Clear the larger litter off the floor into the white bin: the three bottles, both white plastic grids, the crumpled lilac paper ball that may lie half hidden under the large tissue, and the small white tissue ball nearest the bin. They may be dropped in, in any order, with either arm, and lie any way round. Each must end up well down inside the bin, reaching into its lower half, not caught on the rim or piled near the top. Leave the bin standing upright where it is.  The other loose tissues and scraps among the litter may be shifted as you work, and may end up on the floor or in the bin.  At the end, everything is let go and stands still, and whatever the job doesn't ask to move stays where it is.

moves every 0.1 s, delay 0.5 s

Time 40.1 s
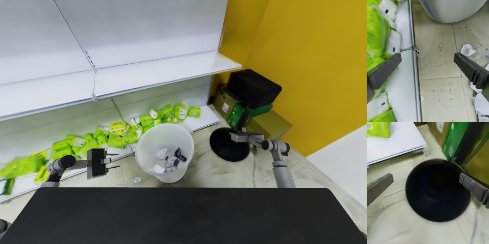C549 R598679379500569573600499502093e603636252 L379710327529588537532528409074e381634232 E500548

L483514468493499505500e501500497
L494504489497500502500e501500499
L499501498
hold
hold
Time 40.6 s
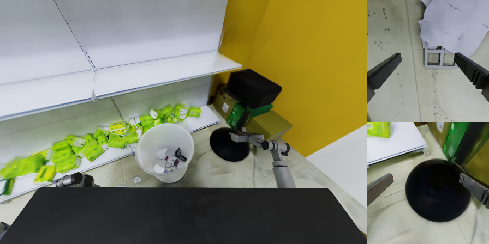C549 R598679379500569573600499502093e603636252 L351740287502600502537502407074e382634229 E500548

hold
hold
L501510498500501500460
L502519496500503500460
L501521498500502500466
